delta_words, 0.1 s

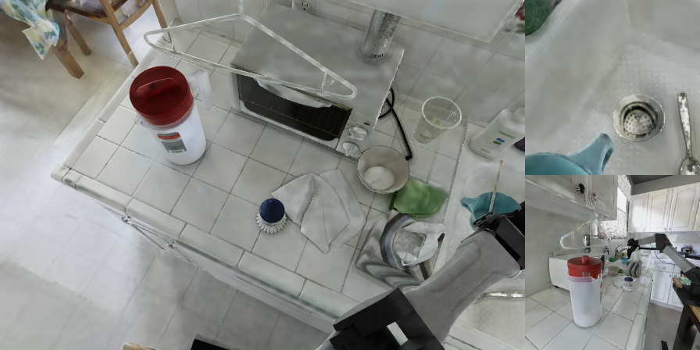R 501 699 173, 74 65 17, 8 17 -98, 3. Camera 800, -1 91 41, 100 1 0

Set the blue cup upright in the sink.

R right 41 down 60 near 30 tipaway 3 cw 7 tipright 1 close 3
